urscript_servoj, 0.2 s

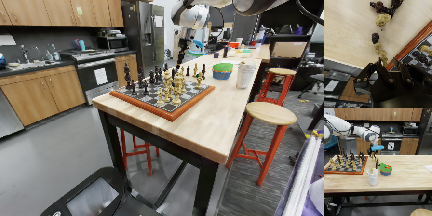R joints -7 50 -26 -61 36 112 -75, 753 -260 68, 18 16 -97, -62 79 1, 48. Camera 156 423 273, 65 -58 -49, -68 -74 -2
servoj([-0.1298, 0.8778, -0.4522, -1.0684, 0.6285, 1.9625, -1.3059])
rq_move(116)

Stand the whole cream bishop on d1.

servoj([-0.1411, 0.9155, -0.4362, -1.0384, 0.6446, 1.9896, -1.3107])
rq_move(115)
